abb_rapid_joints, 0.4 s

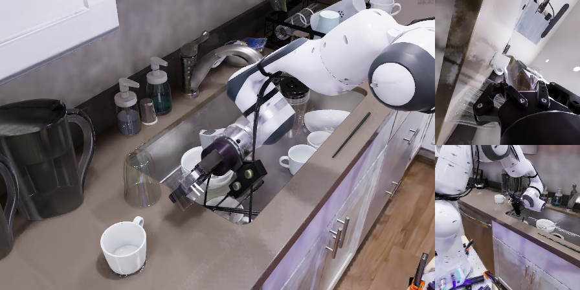R joints 1 27 -1 -114 83 85 -82, 536 271 101, -15 99 0, -50 -7 86, 65. Camera -15 687 768, 56 -54 -62, -69 -72 0
MoveAbsJ [0.9,27.4,-1.3,-114.2,83.5,84.5,-82.1], vmax, fine, tool0;
g_MoveTo 65.4;

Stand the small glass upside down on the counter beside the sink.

MoveAbsJ [-0.7,30.6,0.0,-112.6,82.0,84.2,-129.4], vmax, fine, tool0;
g_MoveTo 25.7;
